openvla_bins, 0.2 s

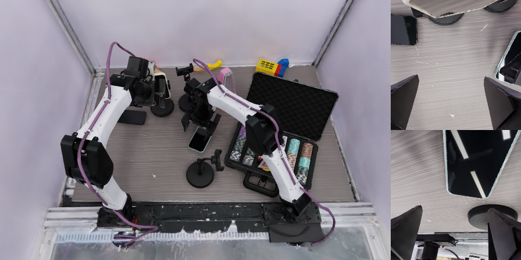R 3 11 1021, -13 51 85, 90 41 -12, 86. L -168 -101 947, 14 -2 99, 99 2 -14, 86. Camera 965, -3 -50 -87

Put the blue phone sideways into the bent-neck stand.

128 131 132 126 128 128 255 128 128 128 128 128 128 255
